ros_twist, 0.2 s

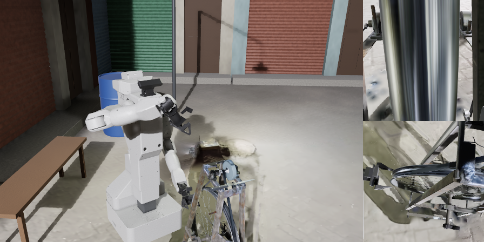R 636 -48 1163, 4 56 -83, 100 -7 0, 89. L 484 129 497, 97 -20 -10, -21 -98 -1, 83. Base. Head 0 41. Camera 2042 -988 1840, -79 51 -34, 55 84 0

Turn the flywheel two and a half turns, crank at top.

right_twist: {linear: {x: 0.000, y: 0.000, z: 0.000}, angular: {x: 0.00, y: 0.00, z: 0.00}}
right_gripper: {position: 0.090}
left_twist: {linear: {x: -0.004, y: -0.003, z: -0.139}, angular: {x: -0.11, y: -0.51, z: -0.03}}
left_gripper: {position: 0.084}
cmd_vel: {linear: {x: 0.000, y: 0.000}, angular: {z: 0.00}}
head: {pan: 0.00, tilt: 0.00}
